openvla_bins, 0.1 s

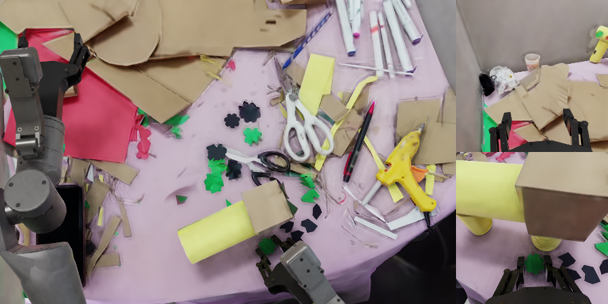R 68 159 1004, -51 -50 69, 78 -61 14, 26. L -259 -159 890, -6 -88 47, 100 -7 1, 72. Camera 1039, 0 -22 -98

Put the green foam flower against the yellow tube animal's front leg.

129 126 130 128 128 130 56 128 128 128 128 128 128 255
